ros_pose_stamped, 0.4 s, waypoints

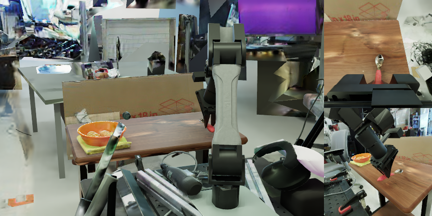R 469 -150 48, 57 0 -82, -1 -100 0, 19. Camera -768 369 501, 92 -26 -28, -27 -96 0
pose: {position: {x: 0.4686, y: -0.1496, z: 0.0482}, orientation: {x: 0.955, y: -0.004, z: 0.296, w: 0.000}}
gripper: {position: 0.0189}

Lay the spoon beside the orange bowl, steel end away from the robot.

pose: {position: {x: 0.4784, y: 0.0001, z: 0.0583}, orientation: {x: 0.953, y: 0.026, z: 0.302, w: -0.010}}
gripper: {position: 0.0000}
